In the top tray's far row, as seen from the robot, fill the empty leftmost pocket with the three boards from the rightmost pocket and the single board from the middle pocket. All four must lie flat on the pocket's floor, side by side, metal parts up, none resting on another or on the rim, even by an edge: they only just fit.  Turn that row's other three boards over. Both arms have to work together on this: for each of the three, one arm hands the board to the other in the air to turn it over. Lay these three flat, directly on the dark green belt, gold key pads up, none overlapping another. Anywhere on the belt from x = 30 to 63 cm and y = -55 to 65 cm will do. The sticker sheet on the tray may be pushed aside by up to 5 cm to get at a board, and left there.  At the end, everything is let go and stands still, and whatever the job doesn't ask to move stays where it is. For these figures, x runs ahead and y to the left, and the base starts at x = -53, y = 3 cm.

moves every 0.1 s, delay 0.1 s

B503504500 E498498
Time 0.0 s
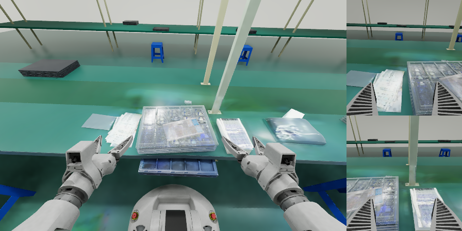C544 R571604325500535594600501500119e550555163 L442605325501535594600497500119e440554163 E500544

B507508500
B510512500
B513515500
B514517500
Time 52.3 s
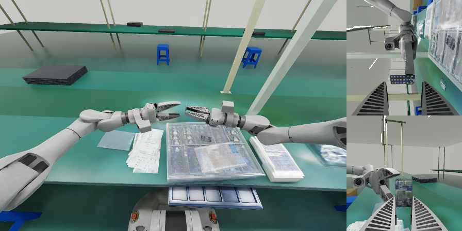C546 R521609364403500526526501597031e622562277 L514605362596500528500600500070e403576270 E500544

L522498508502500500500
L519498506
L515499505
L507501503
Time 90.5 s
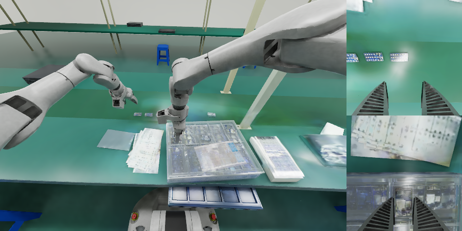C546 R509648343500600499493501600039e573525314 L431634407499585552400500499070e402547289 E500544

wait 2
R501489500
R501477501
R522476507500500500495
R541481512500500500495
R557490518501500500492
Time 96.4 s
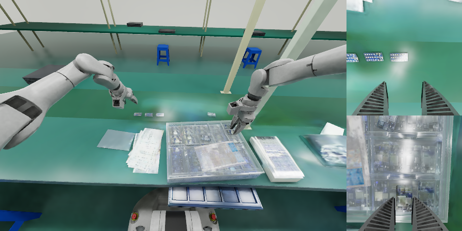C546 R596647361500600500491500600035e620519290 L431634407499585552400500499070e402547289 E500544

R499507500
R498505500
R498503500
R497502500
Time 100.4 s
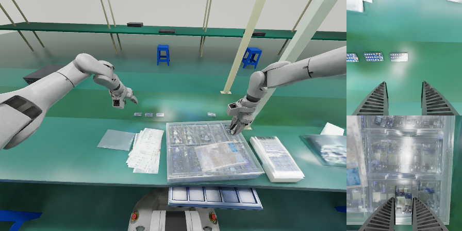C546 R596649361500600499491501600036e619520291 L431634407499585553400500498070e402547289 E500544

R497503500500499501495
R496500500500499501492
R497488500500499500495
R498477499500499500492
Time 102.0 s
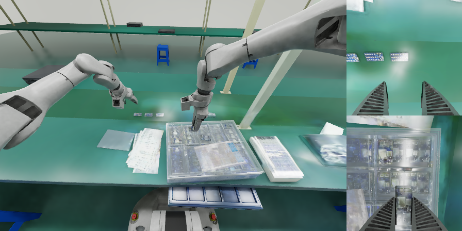C546 R528638357499600500491499600031e587517310 L431634407499585552400500499070e402547289 E500544

R444509493
R453513493
R474519495
R490522496
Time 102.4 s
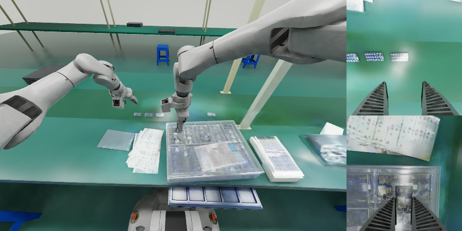C546 R510643355499600500491500600031e573523314 L431634407499585552400500498070e402547289 E500544

R498515497
R500507498
hold
hold
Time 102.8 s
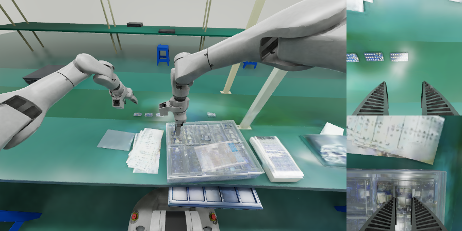C546 R510645354500600500491500600031e571525314 L431634407499585552400500499070e402547289 E500544

hold
R498502502500501500500
R496502504
R496502503
R497502501499501500500
R498505499
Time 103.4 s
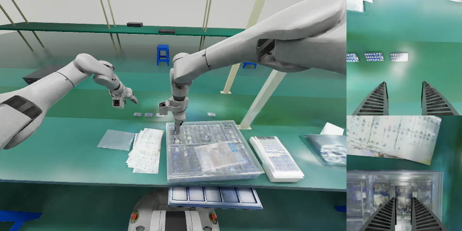C546 R509646356500600500492500600031e569526315 L431634407499585552400500499070e402547289 E500544

R499508499
R499508498
R500507499
R500505500
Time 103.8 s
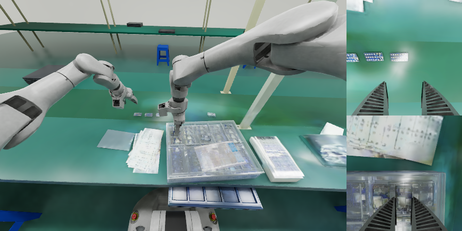C546 R509648356500600500493500600031e569528315 L431634407499585552400500499070e402547289 E500544

R500503500
R499501500500500500514
R499500500500500500513
R498500500497499500509
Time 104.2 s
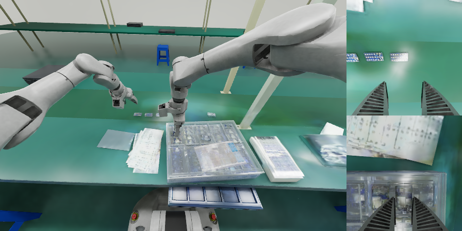C546 R509649356500600500493500600042e568529315 L431634407499585552400500499070e402547289 E500544

R497500499494499499500
R497500498492499499500
R497500496492499500500
R499500490495500500500
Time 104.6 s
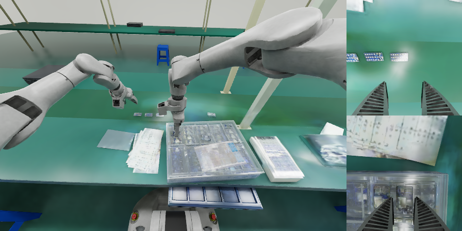C546 R508648355501600490492510599043e565529315 L431634407499585552400500499070e402547289 E500544

R500501484
R501501480
R501500476
R501500478
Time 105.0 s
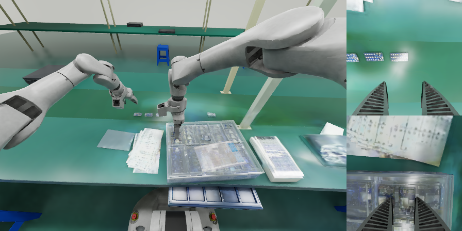C546 R509648351501600491491509599045e566529315 L431634407499585552400500499070e402547289 E500544

R501500482
R500500488
R499500491
R499498494
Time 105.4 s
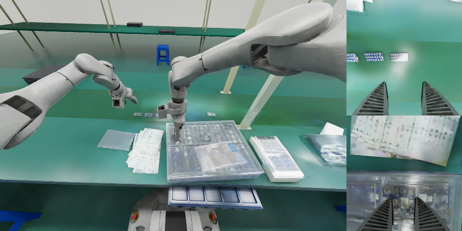C546 R509648349501600491491509599045e567528315 L431634407499585552400500499070e402547289 E500544

R500495495
R499496496
R499497498
R500498498
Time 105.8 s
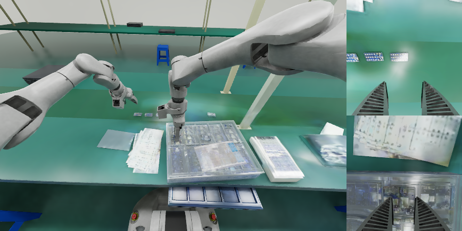C546 R509648347501599489492511599044e567527315 L431634407499585552400500499070e402547289 E500544

R500498498
R500499498
R500499498
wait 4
R501489501
R503477501
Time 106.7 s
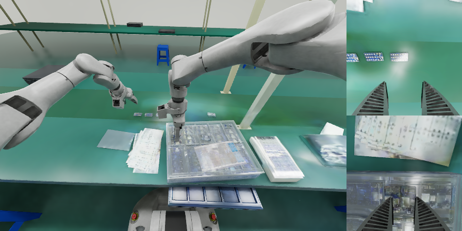C546 R509646346501599488492512599044e569525314 L431634407499585552400500499070e402547289 E500544

R526480507501500500540
R548488510502499500540
R562495514503499501540
R563497516504499501540
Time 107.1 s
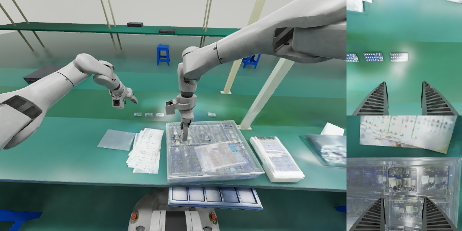C546 R528640349501599490491510599098e583519311 L431634407499585552400500499070e402547289 E500544

R565499516503500501530
R563499515503500501513
R563499513503499501500
R563498512503499501500
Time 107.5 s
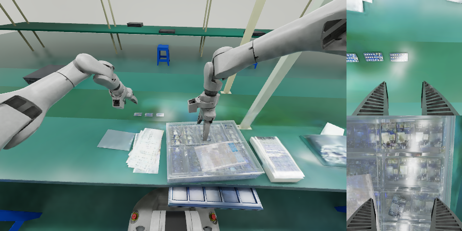C546 R554640355501600494490506599118e601515304 L431634407499585552400500499070e402547289 E500544

R563498513
R563498514503500501500
R563499514503499501500
R562499513503499501500
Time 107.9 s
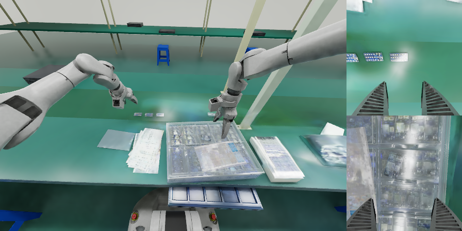C546 R577640359501600497489503599118e612514297 L431634407499585552400500499070e402547289 E500544

R548507511
R535514508
R518521503
R508524499
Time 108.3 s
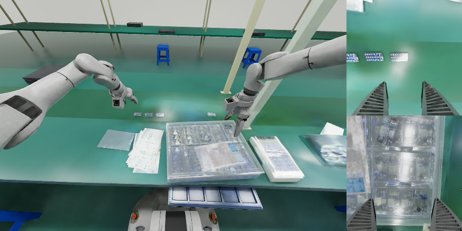C546 R591643362500600499490501599118e617517292 L431634407499585552400500499070e402547289 E500544

R502516499
R501507500
R500502502
R500502502
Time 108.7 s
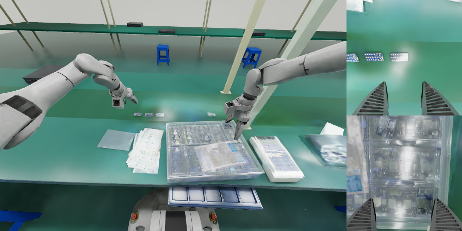C546 R592647362500600498490502599118e617519293 L431634407499585552400500499070e401547289 E500544

R500502502
hold
hold
hold
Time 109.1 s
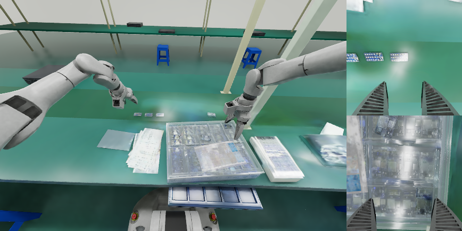C546 R592647362500600498489502599118e617519293 L431634407499585552400500499070e401547289 E500544

hold
R501501499501501500500
R501501498
R502502498
R504504499
R503504501
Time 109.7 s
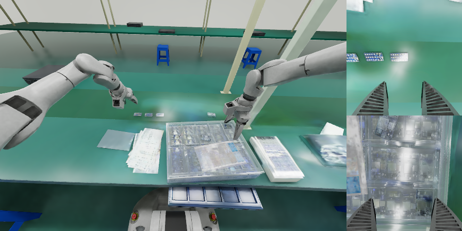C546 R591648362500600500489500599118e618520293 L431634407499585552400500499070e401547289 E500544

R503504502
R502504502
R501504501
R500504499
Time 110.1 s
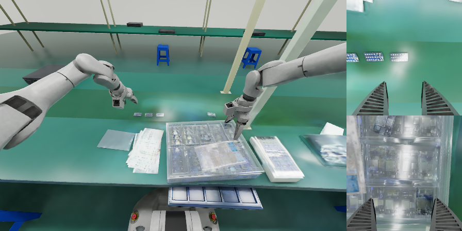C546 R592649363500600499490501599118e617520293 L431634407499585552400500499070e401547289 E500544

R499504499
R499503499
R500503499
R500501499500501501495
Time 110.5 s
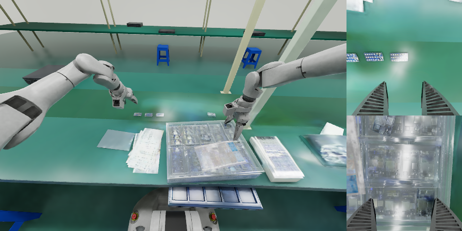C546 R592650362500600499490501599118e617521293 L431634407499585552400500499070e402547289 E500544

R500499499500501501495
R500499500500501500492
R500499502500500500492
R500499503500500500492
